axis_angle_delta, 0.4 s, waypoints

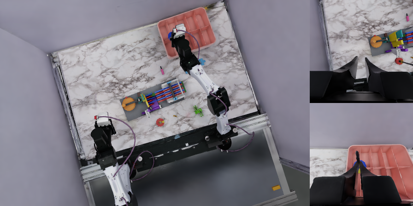R 643 -181 165, 96 4 -28, 4 -100 0, 6. L 268 297 225, 76 -11 -64, -14 -99 0, 22. Camera 228 49 1462, 5 -1 -100, -29 -96 0

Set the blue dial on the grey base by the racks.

right position: 0.0 0.0 1.5; rotation: 0.32 -0.95 0.00 1.1; gripper: 0.0
left position: 0.0 0.0 0.0; gripper: 2.2
